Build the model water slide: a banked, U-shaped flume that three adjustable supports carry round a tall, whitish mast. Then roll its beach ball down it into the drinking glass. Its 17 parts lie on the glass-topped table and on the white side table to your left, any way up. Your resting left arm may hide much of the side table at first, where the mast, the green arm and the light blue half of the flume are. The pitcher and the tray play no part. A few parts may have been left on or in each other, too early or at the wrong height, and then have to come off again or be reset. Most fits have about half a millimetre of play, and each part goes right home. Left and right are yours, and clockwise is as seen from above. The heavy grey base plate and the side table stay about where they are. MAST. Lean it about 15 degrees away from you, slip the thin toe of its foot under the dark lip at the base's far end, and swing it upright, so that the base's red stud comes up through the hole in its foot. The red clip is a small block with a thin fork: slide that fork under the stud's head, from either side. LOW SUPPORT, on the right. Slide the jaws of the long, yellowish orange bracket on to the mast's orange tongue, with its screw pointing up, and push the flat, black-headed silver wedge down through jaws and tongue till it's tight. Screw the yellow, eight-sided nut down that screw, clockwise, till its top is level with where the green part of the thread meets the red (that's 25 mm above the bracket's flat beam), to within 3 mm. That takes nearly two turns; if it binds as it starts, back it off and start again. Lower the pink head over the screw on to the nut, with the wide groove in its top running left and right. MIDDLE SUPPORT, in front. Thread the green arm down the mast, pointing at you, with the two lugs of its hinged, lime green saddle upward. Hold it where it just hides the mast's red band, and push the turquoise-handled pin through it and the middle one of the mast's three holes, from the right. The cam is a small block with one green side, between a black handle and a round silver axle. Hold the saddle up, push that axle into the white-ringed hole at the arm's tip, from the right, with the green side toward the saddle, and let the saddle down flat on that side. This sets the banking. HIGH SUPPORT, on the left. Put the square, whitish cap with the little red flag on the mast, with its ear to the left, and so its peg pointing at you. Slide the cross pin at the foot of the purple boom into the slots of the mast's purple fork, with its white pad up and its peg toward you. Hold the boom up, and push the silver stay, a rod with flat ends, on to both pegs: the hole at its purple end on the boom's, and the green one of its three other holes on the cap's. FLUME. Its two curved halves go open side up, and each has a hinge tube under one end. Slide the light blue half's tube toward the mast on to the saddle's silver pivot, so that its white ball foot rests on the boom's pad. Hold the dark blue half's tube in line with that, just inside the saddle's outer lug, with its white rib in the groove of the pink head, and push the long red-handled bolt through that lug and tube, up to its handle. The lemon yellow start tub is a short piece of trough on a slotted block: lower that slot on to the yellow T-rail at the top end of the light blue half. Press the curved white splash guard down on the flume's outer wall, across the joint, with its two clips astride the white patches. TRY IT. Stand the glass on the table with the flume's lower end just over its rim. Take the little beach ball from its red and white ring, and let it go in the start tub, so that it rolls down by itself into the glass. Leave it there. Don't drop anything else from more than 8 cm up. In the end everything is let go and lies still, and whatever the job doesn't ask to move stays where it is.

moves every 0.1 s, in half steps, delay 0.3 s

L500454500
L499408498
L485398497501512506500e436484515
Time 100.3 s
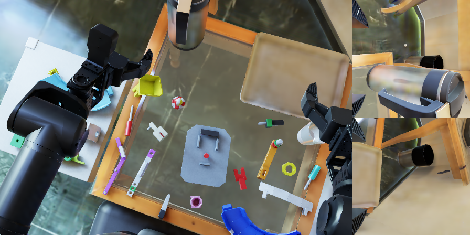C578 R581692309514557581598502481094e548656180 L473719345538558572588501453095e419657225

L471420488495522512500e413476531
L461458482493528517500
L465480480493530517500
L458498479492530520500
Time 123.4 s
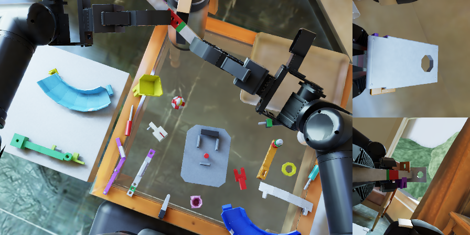C578 R506678326414494551517590540020e567649218 L495674337599484495483410459035e416644270

L474502459494496510500
L488500455495496512500
L496498439489492519500
L492498432489492519500
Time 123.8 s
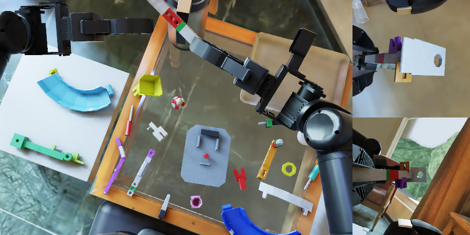C578 R506678326414494551517590540020e567649218 L485676333600491498491407463030e407645262

L491506435496496522500
L489514431499498528500
L492508450499498521500
L491514453500500522500
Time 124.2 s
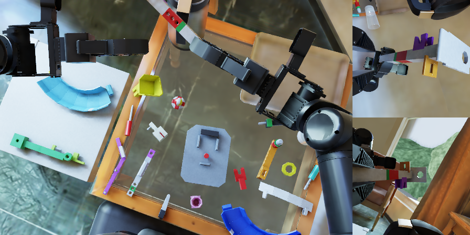C578 R506678326414494551517590540020e567649218 L484676321600505503506405469029e401648249

L490524445503502532500e472490458
L489528438505504536500e462482461
L485534440505506536500
L488534441507508535500
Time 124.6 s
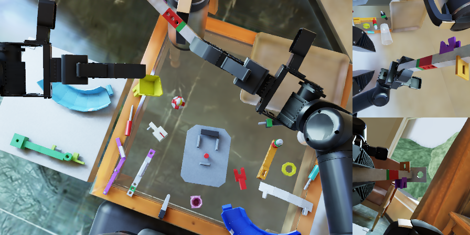C578 R506678326414494551517590540020e567649218 L482680310597524504524408469029e399649238

L487532444507508535500
L490530445507506535500e470480477
L489530447508506534500e463476481
L486538438505508536500
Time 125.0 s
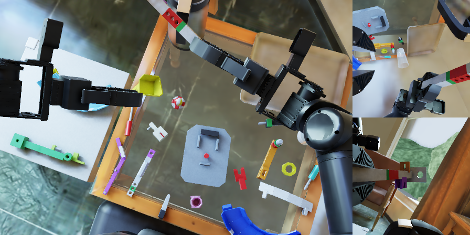C578 R506678326414494551517590540020e567649218 L479687298587550502547419464029e394647231

L490534437504508534500
L492532441506508533500e478484493
L493532443507508535500e467476501
L489538438505508536500
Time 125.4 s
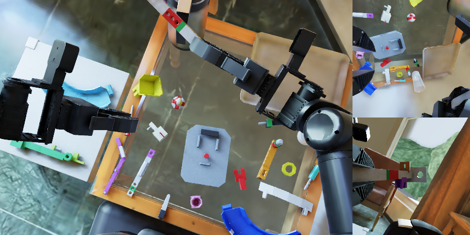C578 R506678326414494551517590540020e567649218 L476695288570571502565437458029e390644227

L490538437504508534500
L490544442501504533500e493494504
L493548443500502531500e496496505
L493534461499502521500
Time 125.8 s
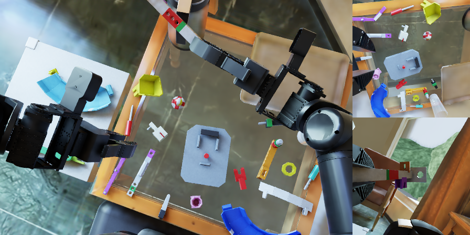C578 R506678326414494551517590540020e567649218 L472702277549587503577459452029e387642226

L496536466500498518500
L488552468501494524500
L495548460497496520500e521514489
L492550468497494520500e522514491
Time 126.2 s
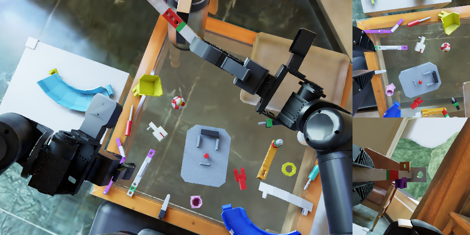C578 R506678326414494551517590540020e567649218 L469711268530595504584476451029e387642226

L486558473498490521500
L491558469497490520500
L493536479497494513500
L498528483496496509500
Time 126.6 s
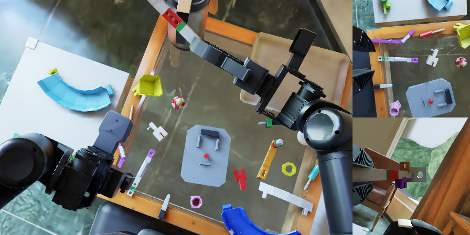C578 R506678326414494551517590540020e567649218 L466721263514599505589490456029e392645223

L492530488498494510500
L495530487498494510500
L497524486497496508500
L500520491498496505500
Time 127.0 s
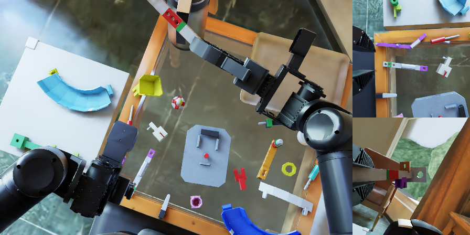C578 R506678326414494551517590540020e567649218 L464730259503600504592498460029e397648220

L497516495500496504500
L499514494500498504500
L500514491500498504500
L499514494500498504500
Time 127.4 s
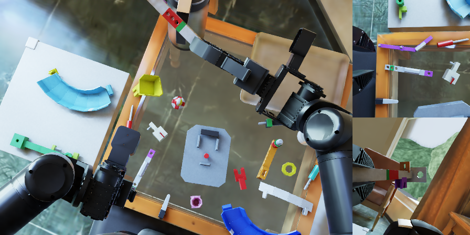C578 R506678326414494551517590540020e567649218 L463734257498600503593503463029e399649219

L499512494498498505500
L500506496
L504502498
hold
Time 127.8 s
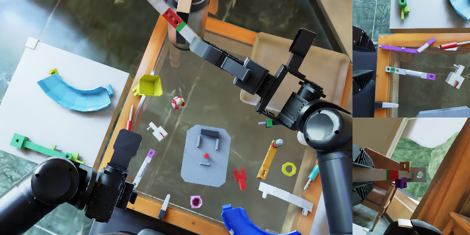C578 R506677326414494551517590540020e567649218 L462737256494600503593506465029e401650218

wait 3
R500502500e499500498
R496504502504500494490e500500500
R496504506510498488490e502498504
R495506507516496483490e504496507
R495506512520496478490e505494511
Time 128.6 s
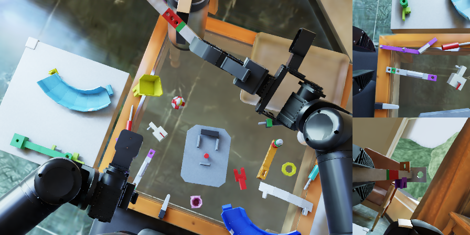C578 R506678326414494551518590540020e567649218 L463738255493600502593507465029e402650218

R491508509524492472490e506492512
R491504509530490467490e507492514
R491502509535488464490e510490515
R487502505539484462490e511488517
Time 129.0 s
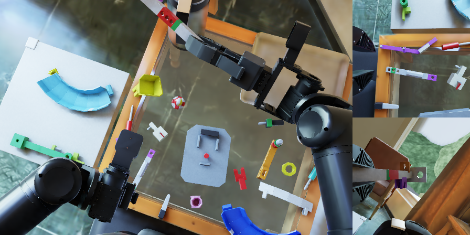C578 R504679328412500548528581552020e567648220 L463738255494600502593507465029e402650218

R482500500542478460490e510486520
R479500495546474458490e511486521
R476502488550470456490e513484520
R473506478549464455490e513484520
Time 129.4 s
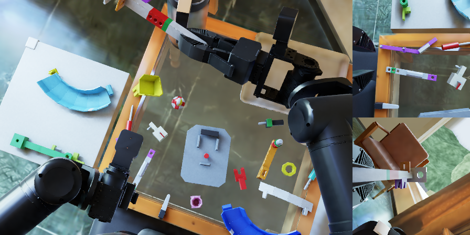C578 R500680329409512540540554574020e568646224 L463738255494600502593507465029e402650218

R473512469550460454490e511484521
R476518463550456454490e513482520
R482530451548452453490e513482520
R489538447547448451490e513482520
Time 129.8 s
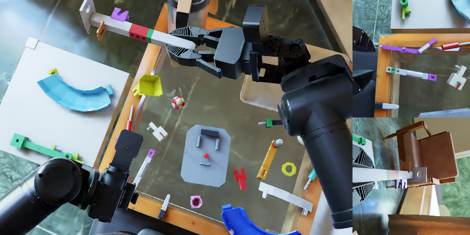C578 R493680326408530524528510595020e569643228 L463738255494600502593507465029e402650218

R500550444544446450490e512482519
R514556443540446450490e512482519
R528562445535446450490e513482516
R541564449533446450490e513480516
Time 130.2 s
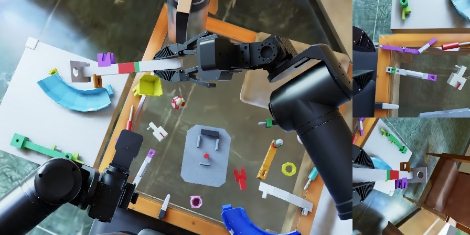C578 R488687315417556506487471595020e571640233 L463738255494600502593507465029e402650218

R555564454531446450490e513482516
R566562462527448452490e514482513
R574558469522454455490e511484512
R578550478518458457490e512486510
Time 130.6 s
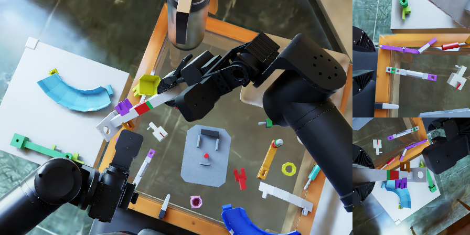C578 R493699303444582495439463570020e572636237 L463738255494600502593507465029e402650218

R579542484516462460490e511486508
R576532490513468464490e510488506
R570526496510474468490e509490504
R558518499510480475490e509492504
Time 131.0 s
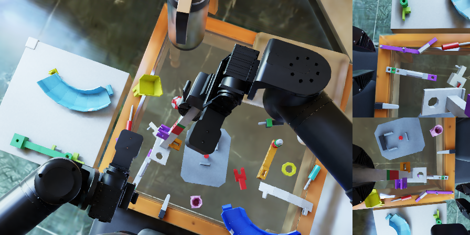C578 R507710297475597495410479537020e574633239 L463738255494600502593507465029e402650218

R546512501507486483490e508494503
R531508500503492489490e507496501
R521506501e504498500
R513504500
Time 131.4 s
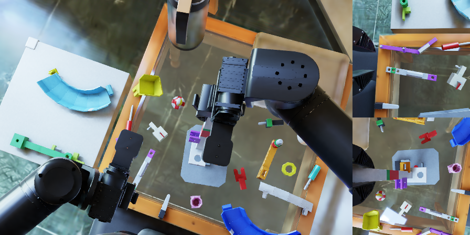C578 R519715296496600500402496518020e574632241 L463738255494600502593507465029e402650218

R512502501
R512502501
R512504501
R512504501
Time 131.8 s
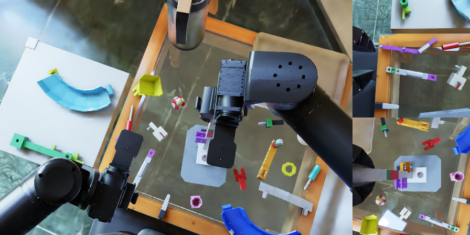C578 R520715296499600501401499515020e575631241 L463738255494600502593507465029e402650218

R507502501
R503502501
hold
hold
R501510502
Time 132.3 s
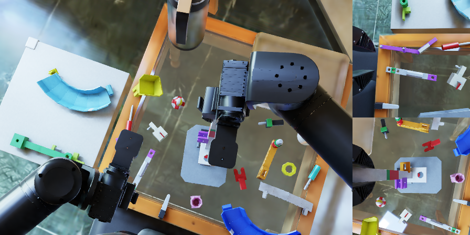C578 R522716296500600501401500516020e575631241 L463738255494600502593507465029e402650218

R502516504
R498518501
R490510498
R488508499
R489510501
R491512500
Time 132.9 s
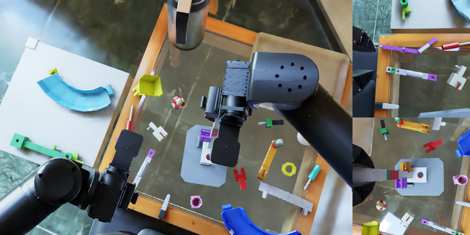C578 R523719296500600501401500517020e575631241 L463738255494600502593507465029e402650218

R491512500
R490508498
R488502499
R488500499
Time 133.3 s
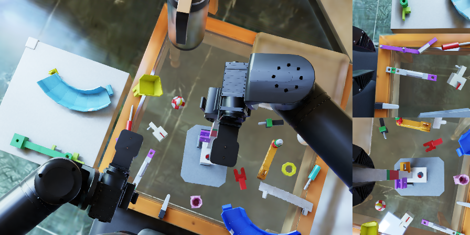C578 R523721297500600501401500517020e574632241 L463738255494600502593507465029e402650218

R488498499
R488498499
R488498499
R493500499
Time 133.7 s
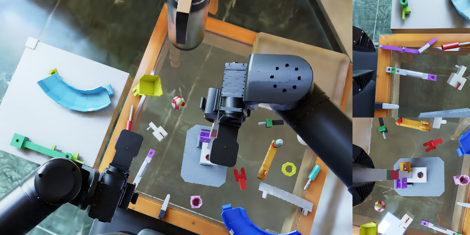C578 R523722297500600501401500517020e573632241 L463738255494600502593507465029e402650218

hold
hold
hold
hold
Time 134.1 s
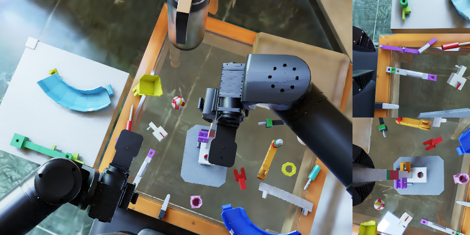C578 R522722296500600501401500516020e573632241 L463738255494600502593507465029e402650218

hold
R501506502e496500502
R502518504e493500504
R504520503e493500504
R503510501e496500502
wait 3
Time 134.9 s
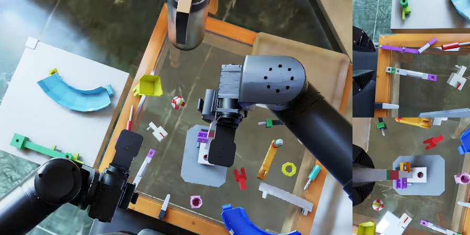C578 R522724297500600501401500516020e572632242 L463738255494600502593507465029e402650218

hold
R503500505e499498503
R504502512e493496508
R503502514e494496510
R502500508e496496505
hold
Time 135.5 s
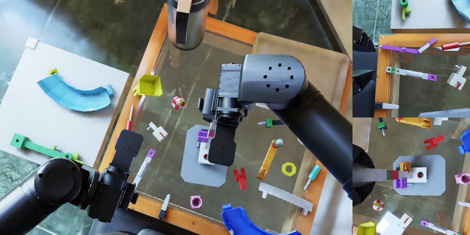C578 R522725298500600501401500516020e571632243 L463738255494600502593507465029e402650218

hold
hold
hold
R502500495504500500490e511504487
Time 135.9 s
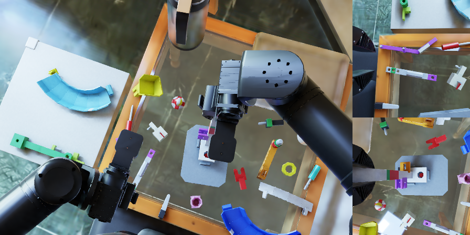C578 R522725299500600501401500516020e571632243 L463738255494600502593507465029e402650218

R498500483511500499490e528514467
R502500479513500498490e532518461
R503500485506500499490e518510475
R504502494
R505502497
R505502497
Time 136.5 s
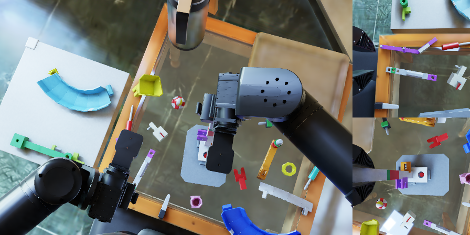C578 R522724297501600507401499515020e574634239 L463738255494600502593507465029e402650218

R505502497
R505502497
R504502498
R504502498
R504502498
R504502498
hold
R501502493504500500490e505510484
R499502480511500499490e511526456
R498500479513500498490e511528452
R497500486506500499490e506516472
R499500494
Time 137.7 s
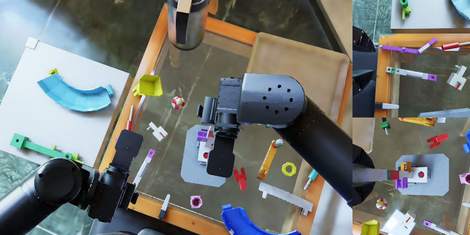C578 R522724295500599510401499515020e575635236 L463738255494600502593507465029e402650218

hold
hold
hold
R498502496502500499490e497508490
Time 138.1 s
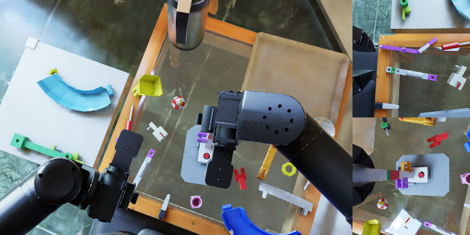C578 R522724293501599514401499516020e576638230 L463738255494600502593507465029e402650218

R498502492504500500490e496518475
R499502489506500499490e494520471
R499502494e498512483
hold
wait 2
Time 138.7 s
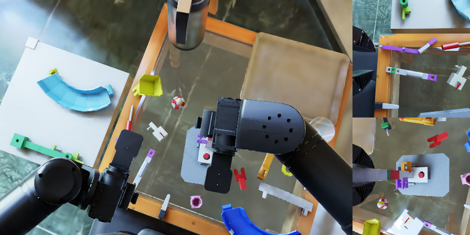C578 R521724292502598517401499515020e576641227 L463738255494600502593507465029e402650218

hold
R500502496e497506490
R498502492504500500490e493518474
R499502489506500499490e492520471
R499502494e495510482
hold
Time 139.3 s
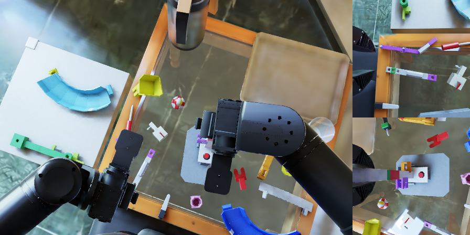C578 R521724292502598518401499515020e576642226 L463738255494600502593507465029e402650218

hold
hold
hold
hold
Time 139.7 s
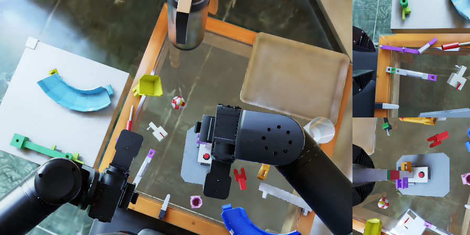C578 R521724291502598520401499515020e575644222 L463738255494600502593507465029e402650218

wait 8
R500504496e495506491
R497504490504500500490e492516475
R496504488505500497490e490518471
R498504492e494510483
R500504496
R498504496
R498504496
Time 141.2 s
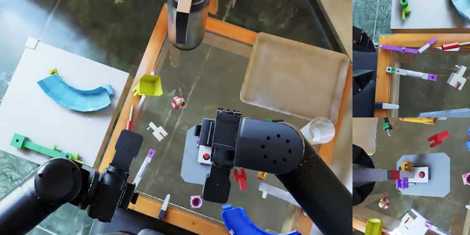C578 R521724290502597523401499515020e574646219 L463738255494600502593507465029e402650218

R498504496
R498504496
R498504496
R498504496
R498504496
R498504496
R498504496
R498504496
R498504496
R498504496
R499504494502500499490e496506488
R496504488506500499490e491514473
R498504487e489516470
R498504492e492508484
R497504495
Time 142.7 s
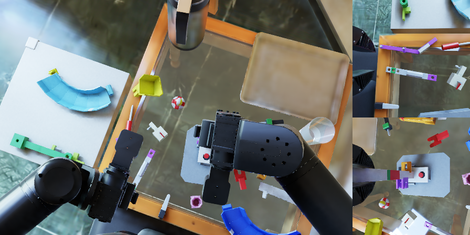C578 R521724290503597525401499515020e573647217 L463738255494600502593507465029e402650218

R497504495
R497504495
R497504495
R497504495
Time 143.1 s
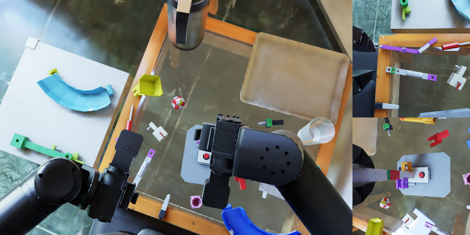C578 R521724289503596526401498516020e572648214 L463738255494600502593507465029e402650218

R497504495
R497504495
R497504495
R497504495
R497504495
R497504495
R497504495
R497504495
R497502495504500498490
R497502495505500497490
R498502496
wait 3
R500502500500500500517
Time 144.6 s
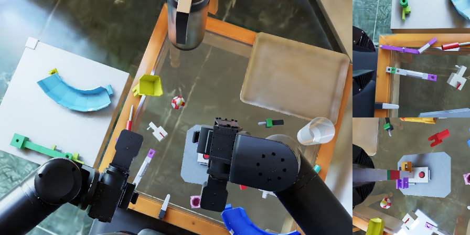C578 R521724288504596529401499516020e572649213 L463738255494600502593507465029e402650218

R500502500500500500517
R500502500500500500515
R499498503503500501506
R499498503
R500498500
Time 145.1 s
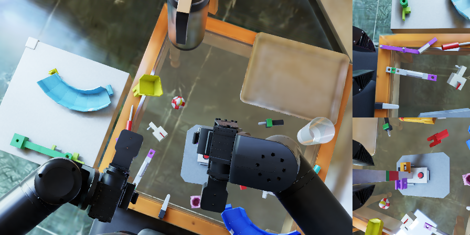C578 R521725288504596528401499516032e572649213 L463738255494600502593507465029e402650218

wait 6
R494484496e486508491
R492456488e467522470
R490450489e458524466
R492472497e475514482
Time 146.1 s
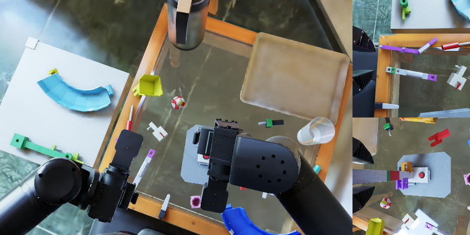C578 R522724287505596529401500516036e571649211 L463738255494600502593507465029e402650218

R496492502
R494496501
R494496501
R496498502
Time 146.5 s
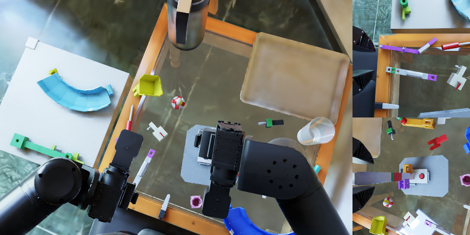C578 R521718286504596529401499516036e568652207 L463738255494600502593507465029e402650218

hold
hold
R499492498e492504497
R497478495e481508489
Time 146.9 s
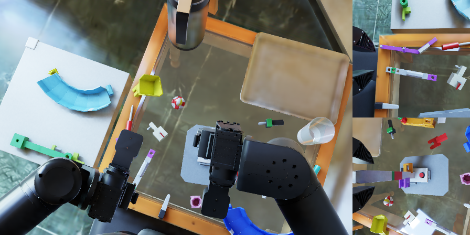C578 R521718286504596529401499516036e567652207 L463738255494600502593507465029e402650218

R496476493e478510489
R495486496e487504493
R499496498
hold
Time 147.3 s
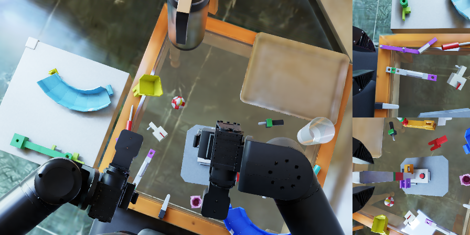C578 R521715285504596529401500515036e565653206 L463738255494600502593507465029e402650218

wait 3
R494482510500494504500e504496516
R485438537502482513500e513486547
R486398561506474515500e520476573
R492408558508478512500e517478563
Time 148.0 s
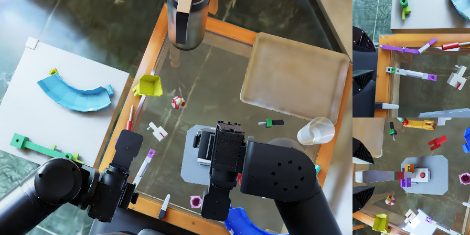C578 R520713285503596529401498515036e564653206 L463738255494600502593507465029e402650218

R499458530505490506500e508488529
R502492508
hold
hold
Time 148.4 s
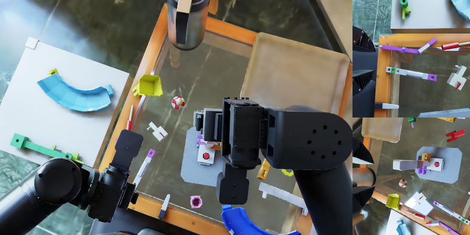C578 R517698293489594531401489499036e567650216 L463738255494600502593507465029e402650218

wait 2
R491498496499500503500e499502498
R467494488495500516500e495504494
R434486476491500534500e489508488
R406474465485502550500e485512480
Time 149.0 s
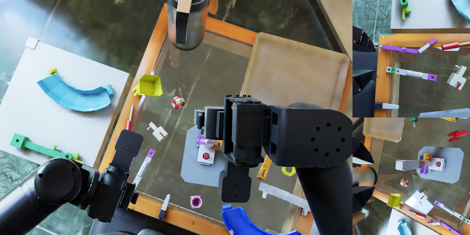C578 R517697294488594531401488499036e567650216 L463738255494600502593507465029e402650218

R389454458482504561500e482514473
R381428460479506574500e478514471
R383398466478510583500e475516465
R400372477475514587500e474516462
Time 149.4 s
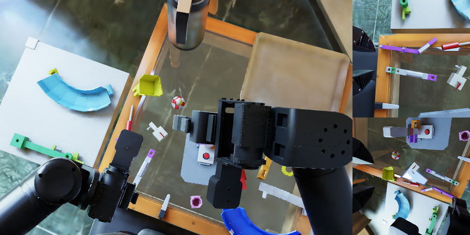C578 R501692288461589523409459501036e565651213 L463738255494600502593507465029e402650218

R426350491475516592500e471514461
R460336509474520594500e470514459
R499336525474524594500e470512455
R537346537474526590500e470510455
